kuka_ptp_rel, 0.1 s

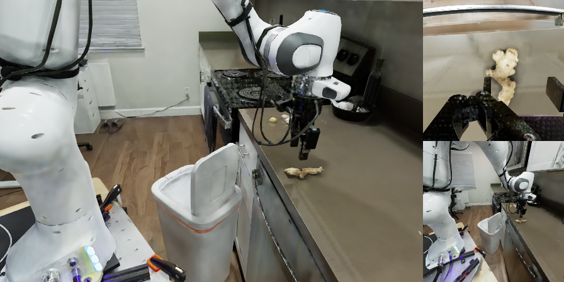R joints -18 15 4 -121 -1 136 21, 556 -146 73, 0 0 -100, 57 82 0, 65. Camera -30 -498 445, 55 69 -47, 78 -62 0

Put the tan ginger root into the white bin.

PTP_REL {A1 -0.18, A2 0.08, A3 -0.12, A4 0.00, A5 0.06, A6 0.03, A7 -0.21}
GRIP(80.4)
